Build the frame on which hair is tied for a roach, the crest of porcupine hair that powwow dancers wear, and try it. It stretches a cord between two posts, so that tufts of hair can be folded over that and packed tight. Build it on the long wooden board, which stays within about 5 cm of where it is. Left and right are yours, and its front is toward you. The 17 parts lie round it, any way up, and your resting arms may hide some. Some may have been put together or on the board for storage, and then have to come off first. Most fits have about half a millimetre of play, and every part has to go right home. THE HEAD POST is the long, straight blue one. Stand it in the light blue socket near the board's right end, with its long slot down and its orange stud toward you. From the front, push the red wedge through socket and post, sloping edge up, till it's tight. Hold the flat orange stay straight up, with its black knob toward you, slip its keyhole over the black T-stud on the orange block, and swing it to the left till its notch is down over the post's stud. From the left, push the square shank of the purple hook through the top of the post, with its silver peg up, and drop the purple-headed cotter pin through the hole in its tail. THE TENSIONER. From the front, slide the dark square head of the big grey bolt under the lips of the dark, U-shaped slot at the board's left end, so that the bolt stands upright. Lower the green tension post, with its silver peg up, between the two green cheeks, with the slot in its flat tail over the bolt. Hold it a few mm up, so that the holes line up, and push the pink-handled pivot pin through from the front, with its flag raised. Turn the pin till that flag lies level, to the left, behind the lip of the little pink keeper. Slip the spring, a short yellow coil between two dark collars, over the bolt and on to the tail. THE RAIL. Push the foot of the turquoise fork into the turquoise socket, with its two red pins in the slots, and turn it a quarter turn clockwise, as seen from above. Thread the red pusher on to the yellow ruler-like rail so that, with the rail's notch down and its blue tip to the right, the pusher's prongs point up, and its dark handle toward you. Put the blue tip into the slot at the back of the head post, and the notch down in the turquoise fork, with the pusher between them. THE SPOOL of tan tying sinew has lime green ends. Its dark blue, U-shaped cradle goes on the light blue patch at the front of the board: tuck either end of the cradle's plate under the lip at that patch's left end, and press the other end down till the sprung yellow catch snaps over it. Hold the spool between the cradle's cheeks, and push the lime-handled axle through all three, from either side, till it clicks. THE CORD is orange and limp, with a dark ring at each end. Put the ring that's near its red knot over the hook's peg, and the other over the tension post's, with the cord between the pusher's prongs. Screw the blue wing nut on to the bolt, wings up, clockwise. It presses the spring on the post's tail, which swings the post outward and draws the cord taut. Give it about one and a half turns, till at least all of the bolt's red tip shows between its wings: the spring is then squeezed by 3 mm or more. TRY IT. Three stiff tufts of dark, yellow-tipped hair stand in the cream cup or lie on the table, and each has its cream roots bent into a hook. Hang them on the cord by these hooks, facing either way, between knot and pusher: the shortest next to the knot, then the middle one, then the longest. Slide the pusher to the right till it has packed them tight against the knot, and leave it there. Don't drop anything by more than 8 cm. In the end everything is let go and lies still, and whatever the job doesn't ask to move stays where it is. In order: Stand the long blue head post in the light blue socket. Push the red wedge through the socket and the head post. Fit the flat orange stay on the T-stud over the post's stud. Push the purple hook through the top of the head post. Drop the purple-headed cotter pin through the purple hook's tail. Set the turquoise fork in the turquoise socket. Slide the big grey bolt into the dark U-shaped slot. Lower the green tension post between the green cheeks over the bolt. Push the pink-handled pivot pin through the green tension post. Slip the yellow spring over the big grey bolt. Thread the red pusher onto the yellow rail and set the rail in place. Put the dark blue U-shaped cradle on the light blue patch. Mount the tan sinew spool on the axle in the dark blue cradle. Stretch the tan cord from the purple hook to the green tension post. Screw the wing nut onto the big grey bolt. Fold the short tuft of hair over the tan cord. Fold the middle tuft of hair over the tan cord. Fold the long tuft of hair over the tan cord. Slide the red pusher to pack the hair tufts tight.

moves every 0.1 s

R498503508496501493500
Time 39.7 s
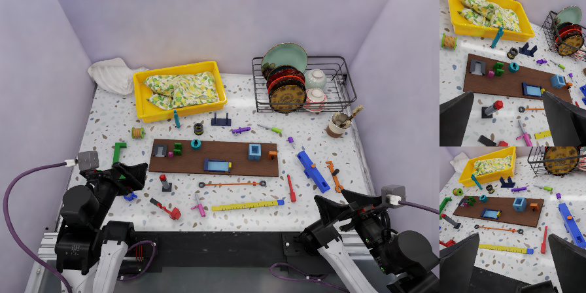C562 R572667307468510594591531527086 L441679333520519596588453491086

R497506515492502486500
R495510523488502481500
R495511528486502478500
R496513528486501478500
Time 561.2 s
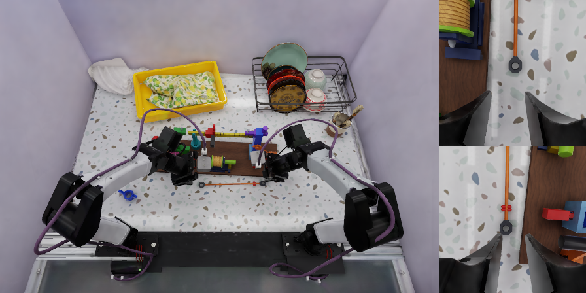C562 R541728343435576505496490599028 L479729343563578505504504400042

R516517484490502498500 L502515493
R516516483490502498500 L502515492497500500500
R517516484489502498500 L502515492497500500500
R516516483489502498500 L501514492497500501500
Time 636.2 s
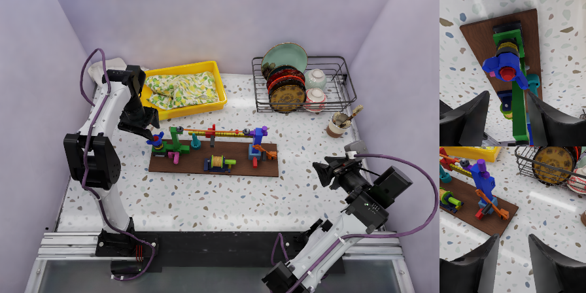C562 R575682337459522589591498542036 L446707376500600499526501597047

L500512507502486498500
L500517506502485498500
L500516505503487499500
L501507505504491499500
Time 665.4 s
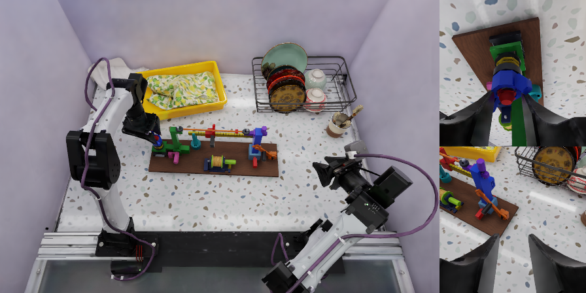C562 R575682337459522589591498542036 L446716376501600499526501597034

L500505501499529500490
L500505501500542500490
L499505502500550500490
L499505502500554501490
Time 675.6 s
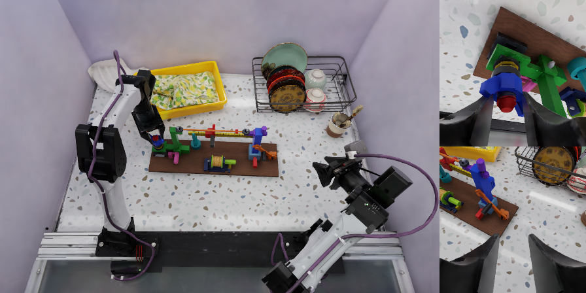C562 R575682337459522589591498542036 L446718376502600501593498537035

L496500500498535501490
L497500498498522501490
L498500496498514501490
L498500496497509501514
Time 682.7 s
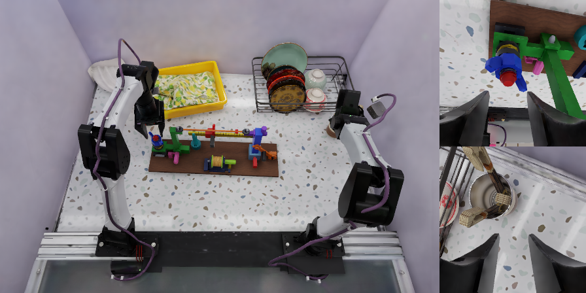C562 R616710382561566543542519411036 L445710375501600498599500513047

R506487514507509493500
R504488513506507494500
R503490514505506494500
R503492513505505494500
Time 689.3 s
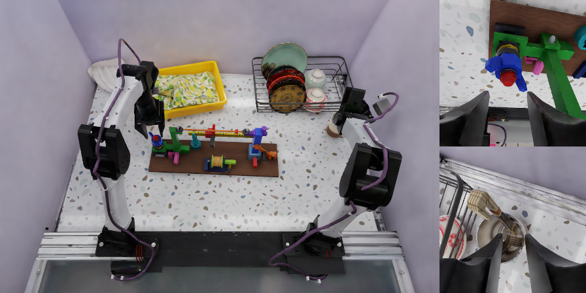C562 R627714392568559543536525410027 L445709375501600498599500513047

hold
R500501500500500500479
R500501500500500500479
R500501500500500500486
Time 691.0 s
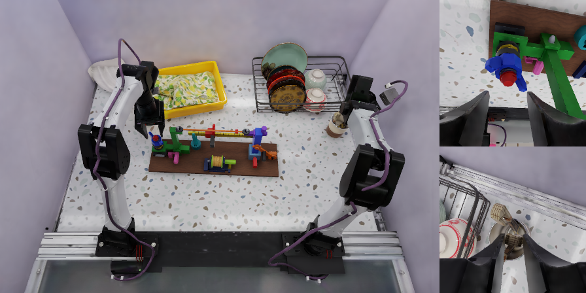C562 R629703393568560542537523410021 L445709375501600498599500513047

R497448473497492494490
R486455467495486491490
R479461467493481490490
R473476471490477491490
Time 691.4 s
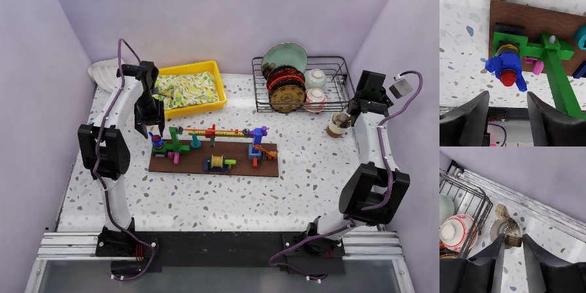C562 R628689387568555548545520413021 L445709375501600498599500513047

R469490477487475493490
R463498487486473495490
R460502493485471496490
R459502497486471497490
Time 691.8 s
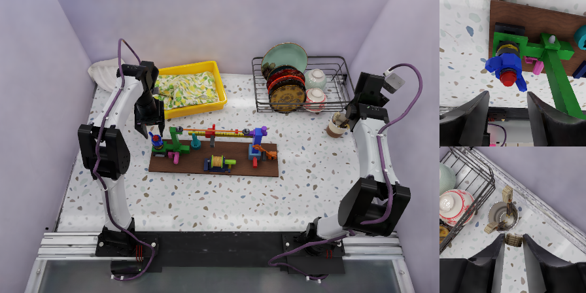C562 R620686384558557558567507426021 L445709375501600498599500513047

R459499499488471497490
R459494502490471498490
R458489505492470498490
R458487508493470498490
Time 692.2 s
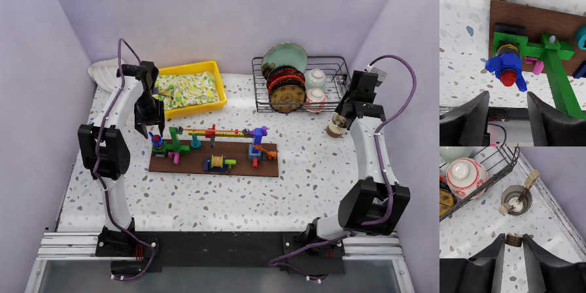C562 R611687385545562564582499442021 L445709375501600498599500513047

R457490509493470499490
R456495509492470499490
R455499510491470499490
R454501509491470499490
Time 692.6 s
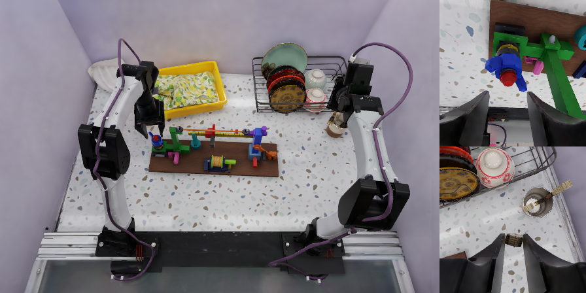C562 R600683390527565571595495469021 L445709375501600498599500513047

R453500508492470500490
R455499506493471500490
R459498504494474500490
R464498502495477501490
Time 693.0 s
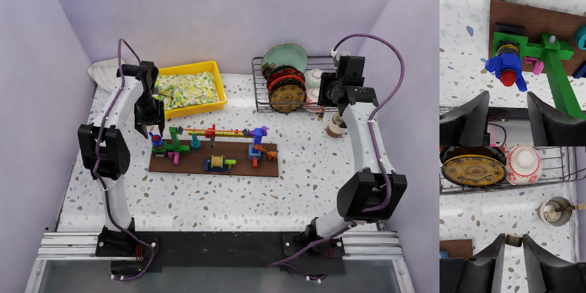C562 R589682394510568572599493493021 L445709375501600498599500513047

R473500499496483501490
R476500498497486501490
R478500497497488501490
R477498499497488501490
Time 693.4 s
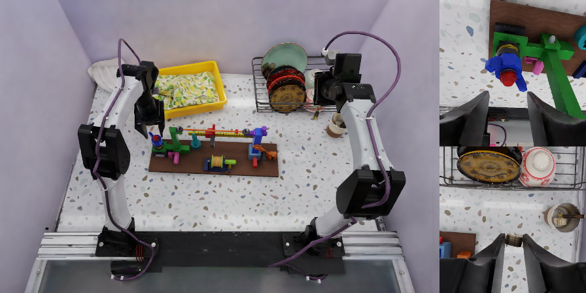C562 R586683395503570572600493503021 L445709375501600498599500513047

R478498499498489501490
R480498498498489501490
R480499497498490501490
R480498498498490501490
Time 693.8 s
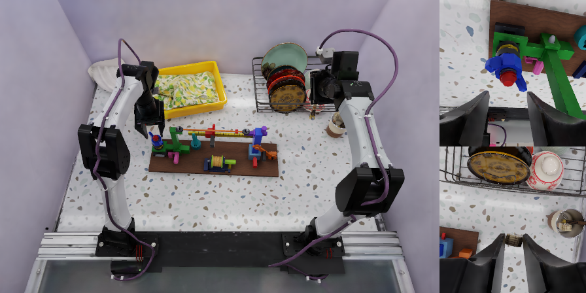C562 R582682396497570571599493511021 L445709375501600498599500513047

R482498498498491501490
R485499497498493502490
R488499496498495502490
R489499495498496502490
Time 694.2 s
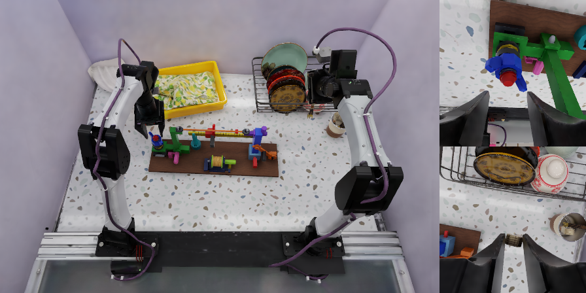C562 R580682397494571571599493515021 L445709375501600498599500513047

R490499496498496501490
R490499496499496501490
R492499496499497501490
R494500497
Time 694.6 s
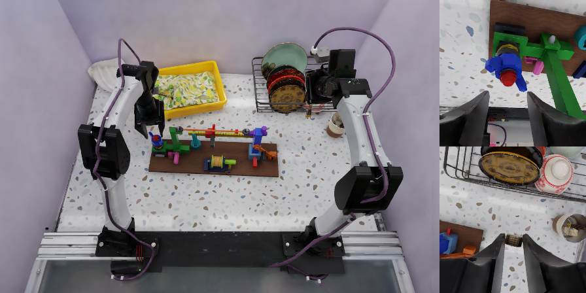C562 R578682396492571570598494518021 L445709375501600498599500513047

R497500498
hold
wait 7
R488497502500492500490
R476496505500485500490
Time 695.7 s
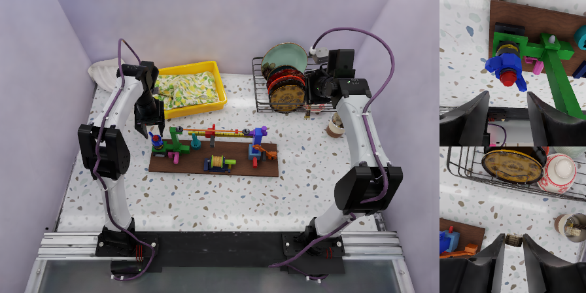C562 R577682396491572569598494519021 L445709375501600498599500513047

R464495506499478501490
R458500506498474501490
R457506503496472501490
R457507500496471500490
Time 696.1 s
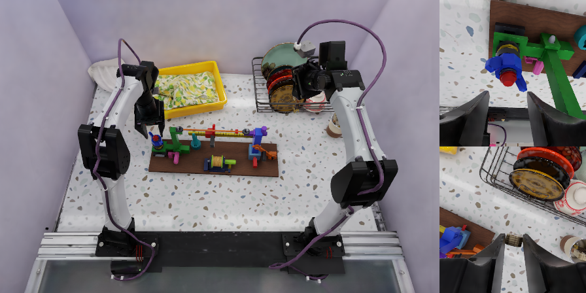C562 R565678399474570566591494542021 L445709375501600498599500513047

R457506497497471501490
R457504495498471501490
R457504493498471502490
R457504492498471502490
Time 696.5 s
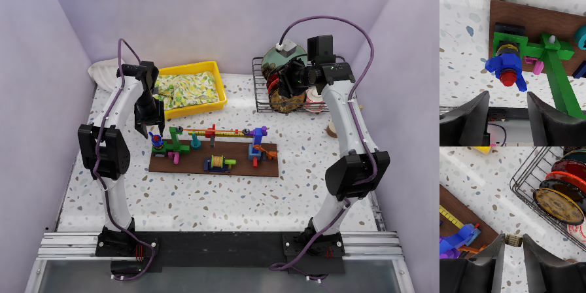C562 R552677399457570557576495564021 L445709375501600498599500513047

R457505490499471502490
R457507488499470502490
R457507485499470503490
R458507484499470504490
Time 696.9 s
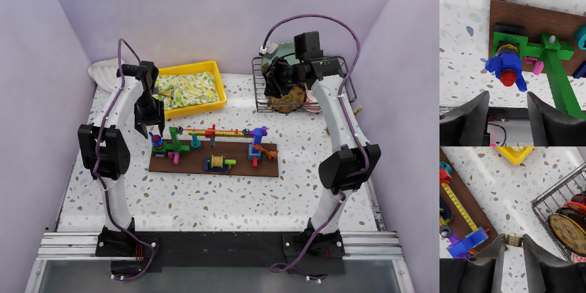C562 R540677398442568545556494582021 L445709375501600498599500513047

R459508481499470505490
R460509479499470505490
R460509476499470506490
R461510474499470506490
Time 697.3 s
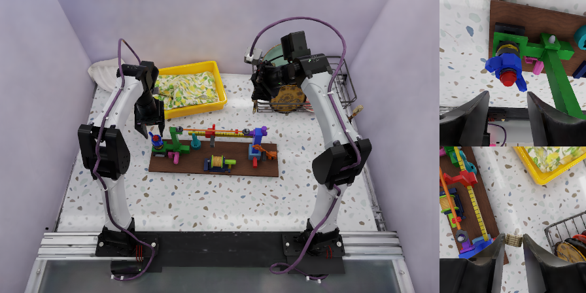C562 R528677394430565529533493594021 L445709375501600498599500513047

R463512471498471507490
R465513469497471508490
R469516468496473509490
R473517470495476509490
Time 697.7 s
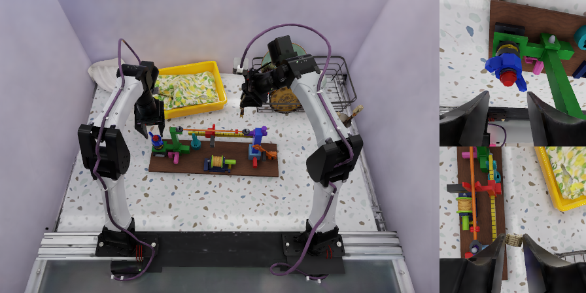C562 R518680387421561511508493599021 L445709375501600498599500513047

R480515475495481508490
R486519477494487506490
R490522479493491504490
R493520482492494503490
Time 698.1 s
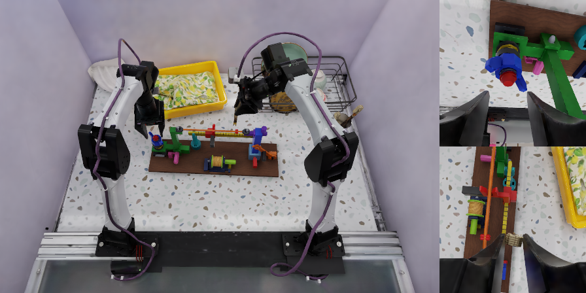C562 R514685383419559499497497600021 L445709375501600498599500513047

R495509484496496503490
R496500486498497504490
R498501484497497503490
R499497483498498503490
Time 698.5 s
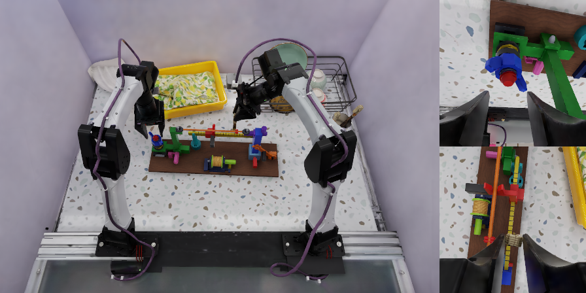C562 R513689381419559496495500600021 L445709375501600498599500513047

R499494483499498503490
R499494481499498503490
R499494484498498503490
R499495487498499503490
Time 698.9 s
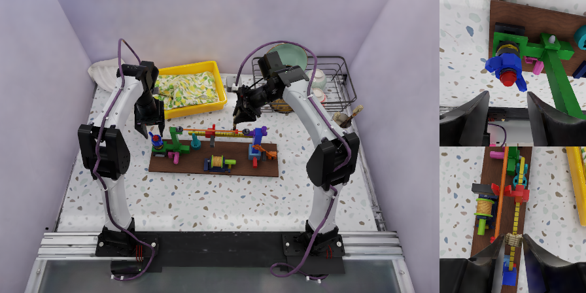C562 R513689378419559496494499600021 L445709375501600498599500513047

R500496490498499503490
R500496490498499503490
R500494490498499503490
R500494490497499503490
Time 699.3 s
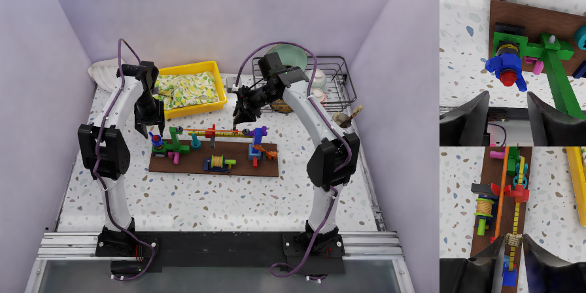C562 R513689378419559496494499600021 L445709375501600498599500513047

R500494491497499503490
R499495492497499502490
R500497493497499502490
R500499493497499501490
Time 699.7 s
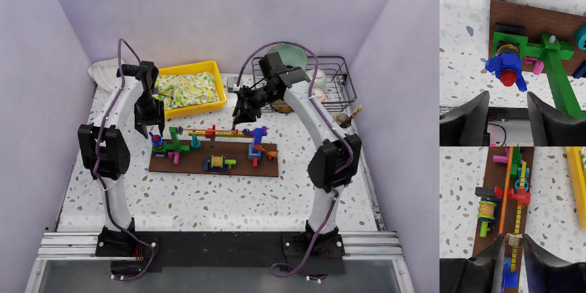C562 R513688376418557495493499600021 L445709375501600498599500513047

R501501496
R502502500
R502502502
R501502503
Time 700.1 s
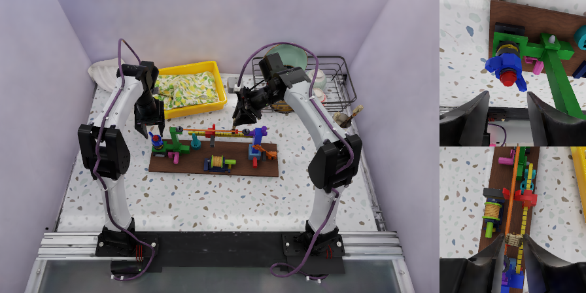C562 R513687375418556493493502600021 L445709375501600498599500513047

R501502504
R501502504
R501502504
R501502504
R501502504
R501501504
R499503500501499499490
R497504497501498499490
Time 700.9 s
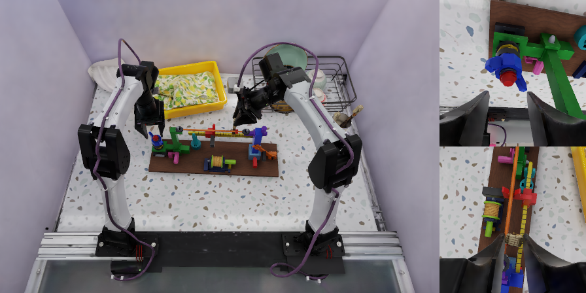C562 R513688375418557493493501600021 L445709375501600498599500513047

R495505495501496499490
R493506493501495499490
R492508493501495499490
R493510493500496499490
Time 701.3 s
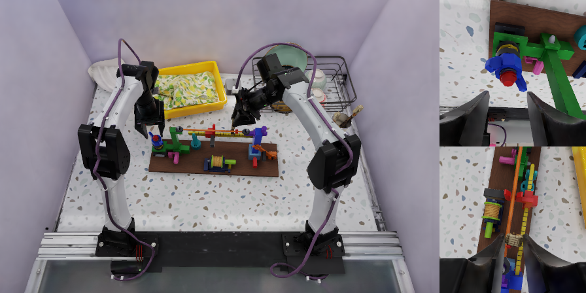C562 R512688374418557492490500600021 L445709375501600498599500513047

R495513495
R497516497
R497517498
R497516499
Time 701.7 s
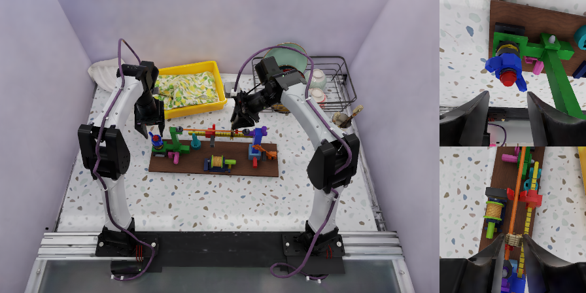C562 R511691373419558491490502599021 L445709375501600498599500513047

R497515499
R497514498
R497510499
R497509498
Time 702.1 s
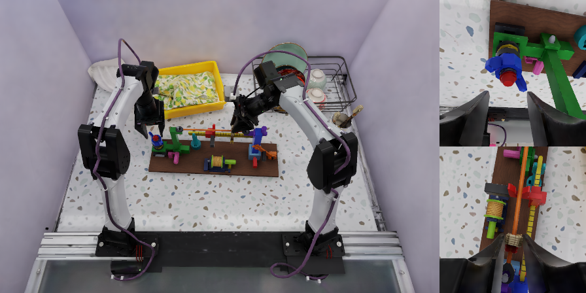C562 R511695373419558489490504599021 L445709375501600498599500513047

R497507498503499501490
R498507497
R498503498
R498499499503499501490
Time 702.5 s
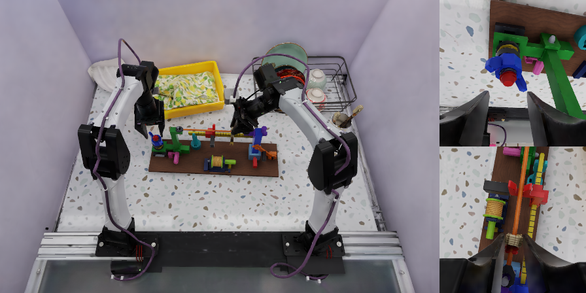C562 R511697372419558490490503599021 L445709375501600498599500513047

R498499499
R498500498
R498500498
R498499499
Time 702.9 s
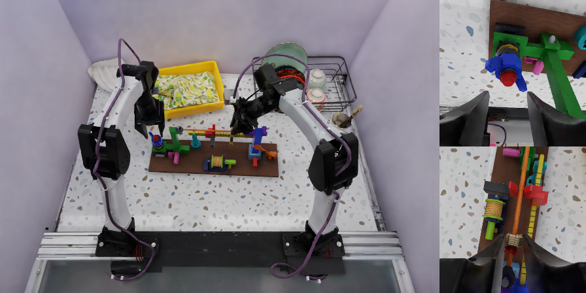C562 R511697372419558490489502599021 L445709375501600498599500513047

hold
hold
hold
hold
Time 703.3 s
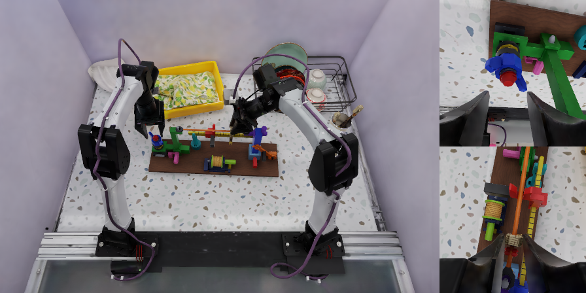C562 R511697372419558490489501599021 L445709375501600498599500513047

R501501499500499500514
R501501500500500500512
R501501499499500500510
R501501499
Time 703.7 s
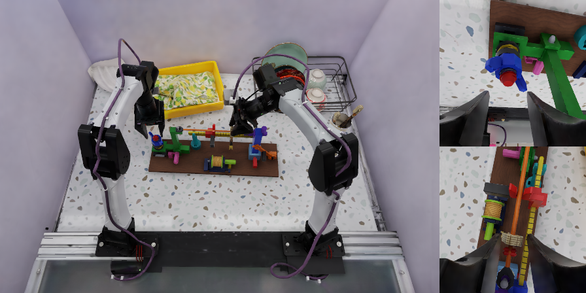C562 R511697372419558490488500599032 L445709375501600498599500513047

hold
hold
hold
hold
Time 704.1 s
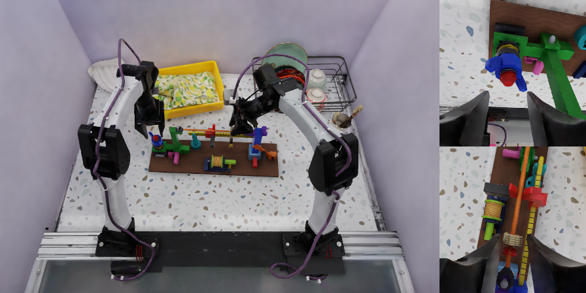C562 R511697372419558490488500599032 L445709375501600498599500513047

hold
hold
R510496497497500499500
R519491494495500498500
R528478496495503498500
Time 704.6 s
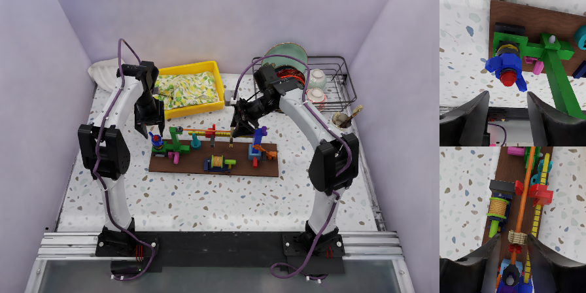C562 R513696371420559488488503599032 L445709375501600498599500513047

R534464501497505498500
R539458504499512498500
R541456504501516497500
R544465504502520496500
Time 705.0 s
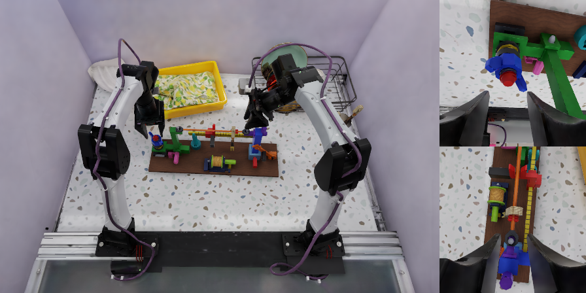C562 R524685373420560497498503600032 L445709375501600498599500513047

R545468506504522495500
R535477507503518496500
R536488511503518495500
R539496516503519495500
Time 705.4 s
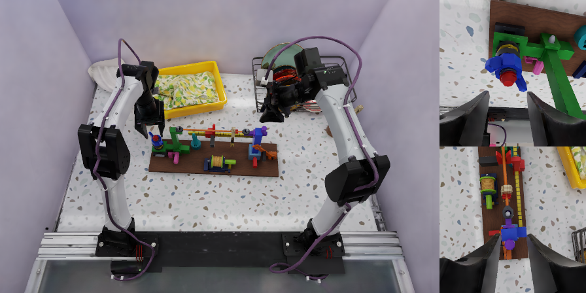C562 R534677373423562513515498599032 L445709375501600498599500513047

R535501516502517495500
R540499519504519496500
R541497520506519496500
R537498518506517496500
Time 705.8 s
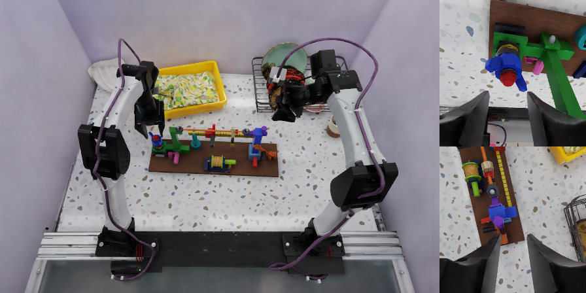C562 R544678376428565524528496596032 L445709375501600498599500513047

R542499519506519496500
R543500520506519495500
R540502518505518496500
R544502519505519496500
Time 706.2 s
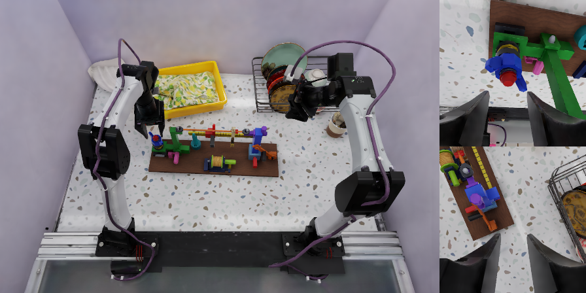C562 R556679378436567537543491590032 L445709375501600498599500513047

R545504519505520496500
R541503517505518496500
R544504516505519496500
R546504516505520495500
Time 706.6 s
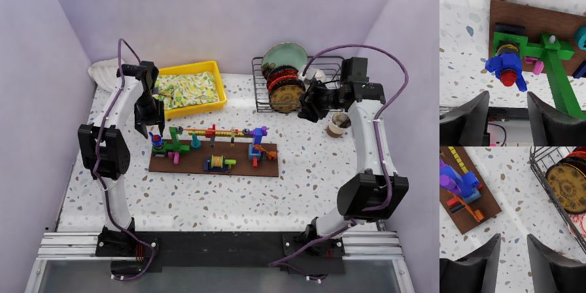C562 R569681381446568549558488581032 L445709375501600498599500513047

R542504514505519496500
R545504514505521496500
R546505514506522496500
R541503514505519497500
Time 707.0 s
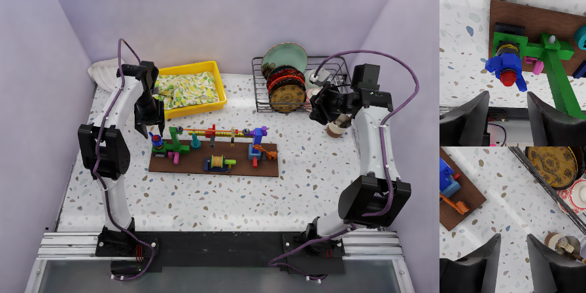C562 R581685382457569558570485570032 L445709375501600498599500513047

R544504514506521497500
R547504515506522497500
R539504513506520497500
R543504514507522497500
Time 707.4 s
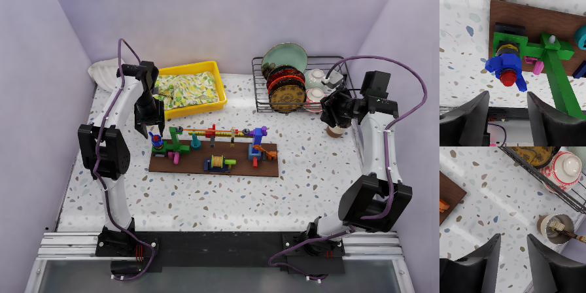C562 R591689382469570565581483557032 L445709375501600498599500513047

R544504516509524497500
R549507518510527498500
R552508521512528498500
R540502521511522498500
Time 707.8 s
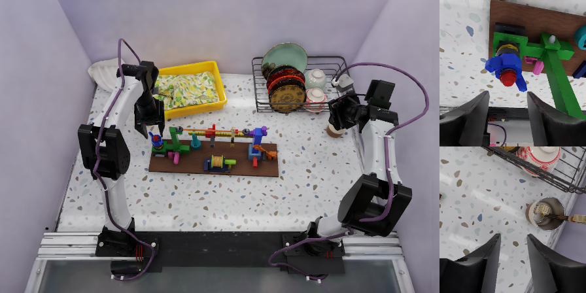C562 R602695383484568571590481538032 L445709375501600498599500513047

R533502522512519497500
R529500522513517497500
R528504521512517498500
R524499517510514498500
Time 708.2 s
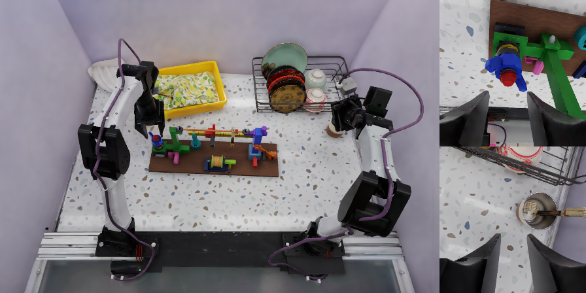C562 R607700386493565576594479526032 L445709375501600498599500513047

R520496515509511498500
R516497513507508498500
R513503510505507499500
R511504508504507499500
